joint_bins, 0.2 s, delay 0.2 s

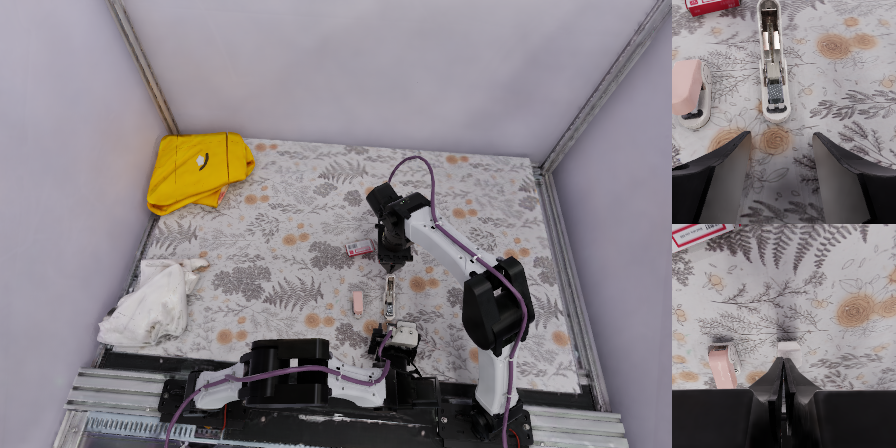R joints 32 118 97 -63 5 30, 326 -89 85, 15 -1 -99, 3 -100 2, 3. L joints -85 128 73 -13 -73 -66, 190 -102 32, 97 -4 -23, -5 -100 -1, 52. Camera -106 25 987, 52 3 -86, 8 -100 2

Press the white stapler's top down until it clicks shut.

126 131 131 128 128 126 10 128 128 128 128 128 128 148
